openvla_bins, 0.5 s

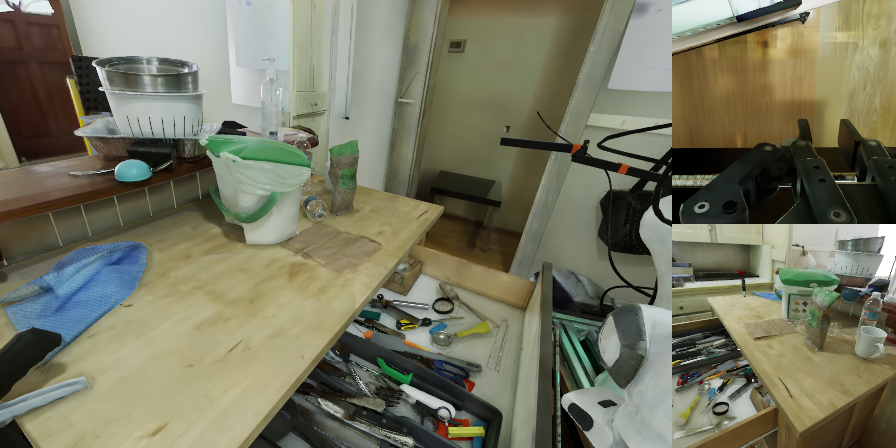R 327 421 429, -6 89 44, -53 35 -77, 28. Camera 423, 6 -89 -45

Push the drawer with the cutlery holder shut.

111 122 137 128 128 128 79
